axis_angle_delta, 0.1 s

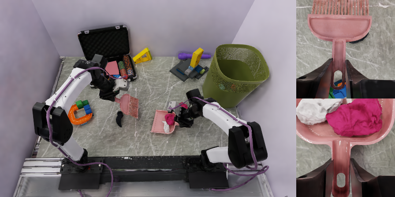R 206 -196 56, 8 48 -88, 97 -23 -4, 26. L 293 152 182, 0 -54 -84, -100 3 -1, 21. Camera -180 9 947, 52 -3 -85, -2 -100 3

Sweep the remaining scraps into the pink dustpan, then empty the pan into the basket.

right position: 2.6 4.5 1.5; rotation: 0.56 -0.61 0.56 4.3; gripper: 0.0
left position: -1.4 3.7 -0.5; rotation: 0.68 0.70 -0.20 2.3; gripper: 0.0
